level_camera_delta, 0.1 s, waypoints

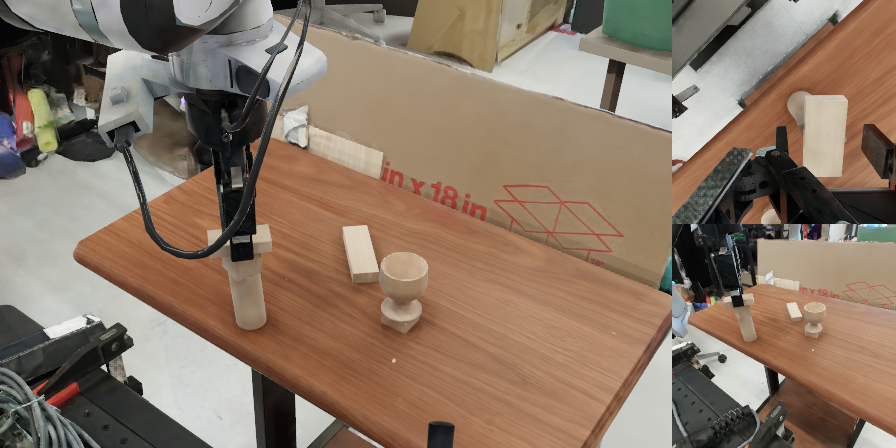R -94 445 620, 0 100 -1, -19 1 98, 58. Camera 550, 0 57 82, 100 0 0

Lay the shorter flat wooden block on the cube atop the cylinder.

R500484500500500500500
